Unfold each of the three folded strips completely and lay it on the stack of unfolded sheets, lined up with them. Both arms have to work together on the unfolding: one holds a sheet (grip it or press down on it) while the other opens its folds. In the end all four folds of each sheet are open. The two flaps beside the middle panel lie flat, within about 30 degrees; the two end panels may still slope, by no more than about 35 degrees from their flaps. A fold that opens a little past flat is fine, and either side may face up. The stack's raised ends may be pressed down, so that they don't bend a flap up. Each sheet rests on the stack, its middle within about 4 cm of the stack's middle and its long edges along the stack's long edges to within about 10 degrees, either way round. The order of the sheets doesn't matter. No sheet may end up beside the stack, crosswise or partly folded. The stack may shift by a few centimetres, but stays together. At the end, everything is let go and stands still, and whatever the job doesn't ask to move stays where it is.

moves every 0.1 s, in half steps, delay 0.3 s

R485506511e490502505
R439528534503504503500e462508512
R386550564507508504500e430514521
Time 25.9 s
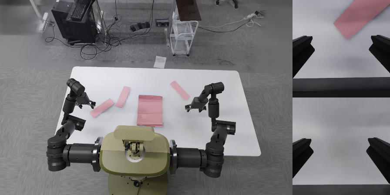C562 R599812380500600501600500497079e621775337 L392814388502600495600498496079e373779348

R340562582511508502500e399512528
R308564588517504499500e381504530
R291558586524500497500e374496526
R297542576528496496500e378488519
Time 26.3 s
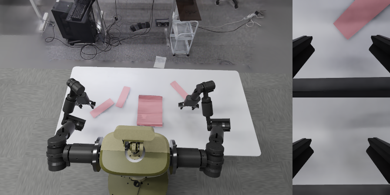C562 R579821393499600507600501492079e609776340 L392814388502600495600498496079e373779348

R315524562531494496500e390484511
R351510543528492496500e414484506
R406504523518494498500e446490500
R464502508506498500500e479498500
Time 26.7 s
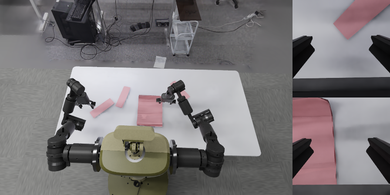C562 R538830410502596527600500493079e587775345 L392814388502600495600498496079e373779348

R493504499
R498504496
R498504496
R497504497
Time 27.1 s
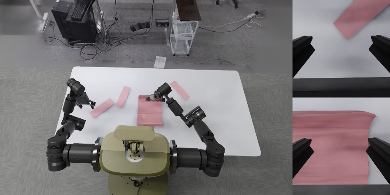C562 R526830413502594534600500495079e578773345 L392814388502600495600498496079e373779348

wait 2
L514504505501506499500e506500503
L555514520503520494500e520502507
L611528535505538491500e540502512
L661538543511554488500e559502515
L700542538513566485500e572500516
L725542525516572485500e582496517
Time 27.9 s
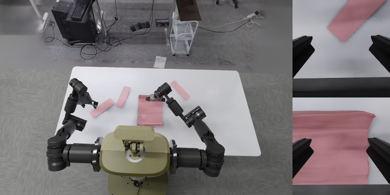C562 R526830413502594534600500495079e578773345 L404818391505600497598495482079e378779349

L736536510522576485500e587492514
L732530494523574486500e587490508
L716522479523568486500e583486507
L684512472522560488500e571486502
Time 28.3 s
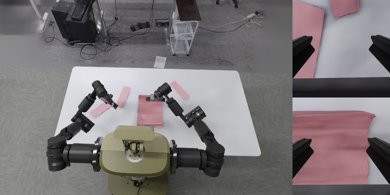C562 R526830413502594534600500495079e578773345 L449827397516599504574491433079e393778352

L637506473518546492500e555488501
L581502482510526495500e533492500
L531500493504510498500e513496501
L506498500
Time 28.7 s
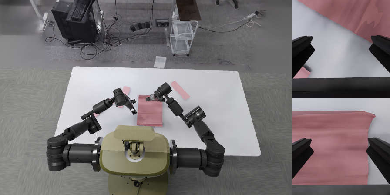C562 R526830413502594534600500495079e578773345 L488830392527596509537499407079e407777353

L500500500
hold
hold
R499504501 L506510500
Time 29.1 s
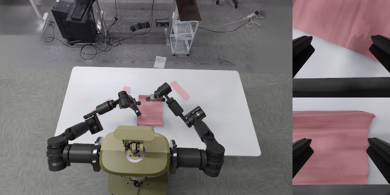C562 R526830413502594534600500495079e578773345 L492830391529595510533500406079e411776353

R499508504 L513520501
R499508504 L517522499
R499508504 L517522499
R497508506 L515522498
R497508506 L515520498
R497506503 L513518498
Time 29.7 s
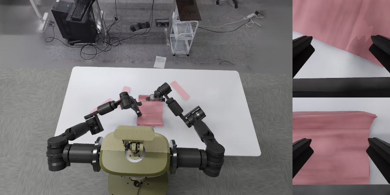C562 R526831414502594534600500495079e578773345 L494834392528595510533500406079e412776352

R499504501 L508512500e511510488
R497504503 L506512500e509510487
R499508504 L507514498
R499508504 L507514498
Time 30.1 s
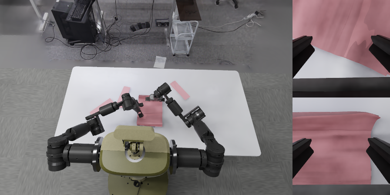C562 R526832415502594534600500495079e577773345 L497838392528595510533500406079e414777351

R499506504 L506512500
R497506503 L504512498
R497506503 L503512500
R499506504 L503510500
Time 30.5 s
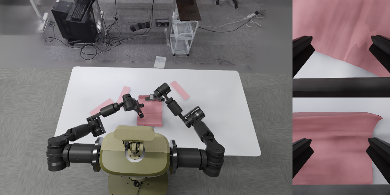C562 R525834416502594534600500495079e577773345 L498841391528595510533500406079e415778350

R500504503 L504508498
R499504501 L504508498
L503506500
R499504501 L501504501
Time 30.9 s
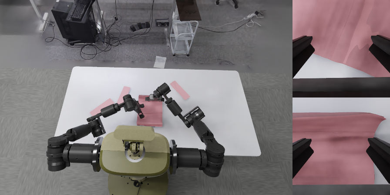C562 R525835416502594534600500495079e577773345 L499843391528595510533500406079e415779349

R499504504e507494504 L500504500
R499504504e509494505 L501504499
R499504504 L501504499
R499504501 L500504500
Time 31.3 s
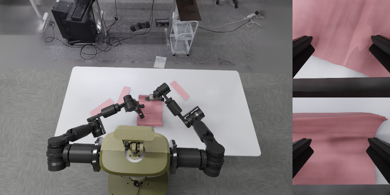C562 R525836416502594534600500495079e576773345 L499844391528595510533500406079e416779349

R499504501 L500504500e505508491
R500504503 L500504500e505508491
R500504503 L501504499
R499504501 L500504500
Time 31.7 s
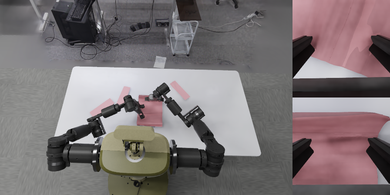C562 R524837417502594534600500495079e577772345 L499845392528595510533500406079e416779349

R499504501 L500504500
R499504501 L500504500
R497504503 L500504500
R499504504 L501504499
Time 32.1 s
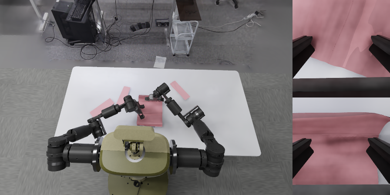C562 R525838418502594534600500495079e576772345 L499845391528595510533500406079e416780348

hold
hold
hold
hold
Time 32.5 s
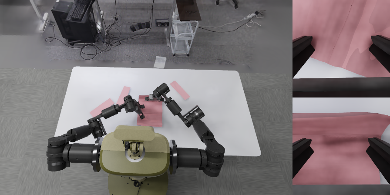C562 R524839418502594534600500495079e576772345 L499846392528595511533501406079e416780347

hold
L500504500
L500506500
L500506500
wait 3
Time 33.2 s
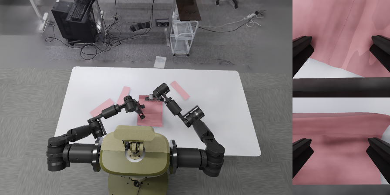C562 R524839418502594534600500495079e576772345 L500846392529595511533501406080e417780347

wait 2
L499504499
L499506499
L499506499
L499506499
L499504499
hold
L499504499
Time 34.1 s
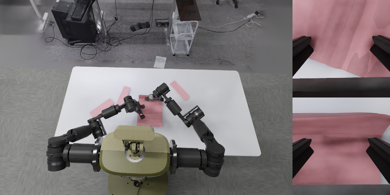C562 R524839418502594534600500495079e576772346 L500846392529595511533501406082e417781347

L499504499
L499504499
L499504499
L499504499
L499504499
L499504499
L499504499
L499504499
L499504499
hold
R499506510 L499504499
R501510520 L499504499
R503510524 L499504499
R501510525 L499504499
R501510525 L499504499
R500512527 L499504499
R500508518 L497504500
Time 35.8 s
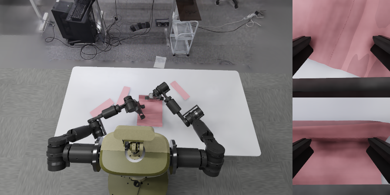C562 R525841423502594534600500495079e574770346 L500846392529595511533501406082e417781347

R500508518 L497504500
R501512523 L499504499
R501512520 L499504499
R501510514 L499504499
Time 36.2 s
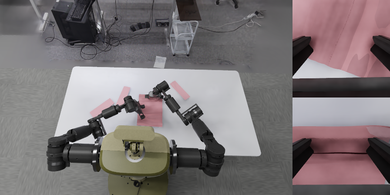C562 R525843427502594534600500495079e572767348 L500846392529595511533501406082e417781347

R500512508 L499504499
R500508506 L497504497
R500504500 L497504497
R500492497 L497492500
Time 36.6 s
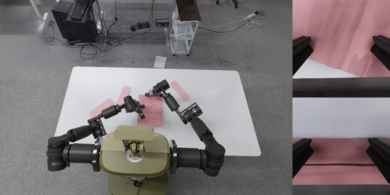C562 R525845432501594535600501495079e570765348 L500846392529595511533501406082e417780347

R501484496 L499480499
R501480496 L499474499
R501480496e515494508 L499472499
R500480497e515492508 L500470500
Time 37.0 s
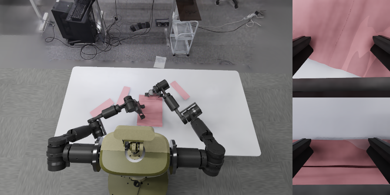C562 R524844431502594534600500495079e570765349 L499846391528595510533501406080e417780348

R500478497 L501472499
R500484497 L501480501
R500484494 L494480500
R501480490 L487478499
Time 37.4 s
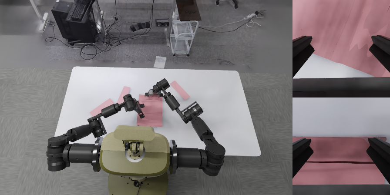C562 R524840430502594534600500495079e572764350 L499840391528595510533501406079e417779349

R501476490 L486476501
R501476490 L486476501
R499476489 L486476501
R499476489 L483476501
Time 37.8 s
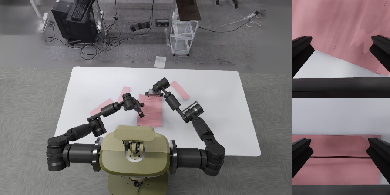C562 R524836428502594534600500495079e573764350 L497835391528595510533501405079e416778350

R501476490 L483476501
R501478490 L486478501
R500488494 L485482502e479490514
L479482503e475490515
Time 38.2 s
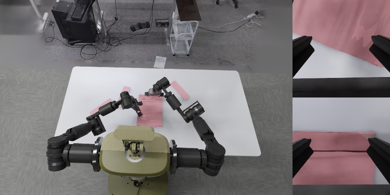C562 R524831426502594534600500495079e574763350 L494830391528595510533501406079e414777352

Re510494504 L476482503
Re510494504 L476484503
L478484504
L478484504
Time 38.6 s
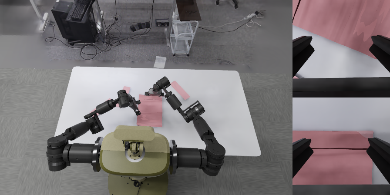C562 R524829425501594534600500495079e575763351 L490826392528595510533500405079e410775354

L482488502
L482488502
L479484503
L476482503
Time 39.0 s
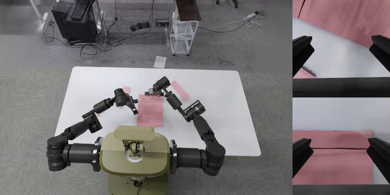C562 R524829425502594534600500495079e575762351 L486823392528595510533500406079e407775355

L476484503
L478484504
L479484503
L483486501
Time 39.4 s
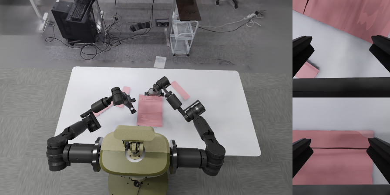C562 R524829425502594534600500495079e575762351 L481820393528595510533500406079e405774356

L482486502e478490510
L479486503e477490511
L476484505
L479484503
